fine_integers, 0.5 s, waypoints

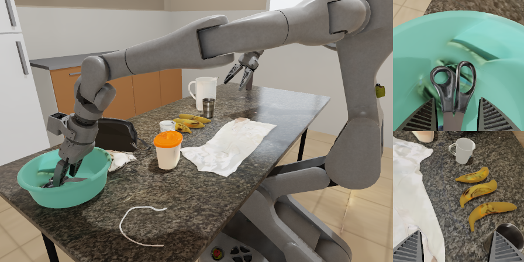R 486 -189 201, 27 54 -80, 96 -23 17, 90. L 630 634 42, 46 15 -88, 32 -95 0, 56. Camera -111 962 505, 53 -75 -40, -81 -58 0
48621,-18853,20084,-21214,-17651,-8519,9001,63049,63441,4229,-29303,-4809,-7499,5551

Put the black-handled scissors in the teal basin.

48629,-18857,20093,-21224,-17629,-8514,9126,61435,61851,11959,-29160,-4759,-7903,5772
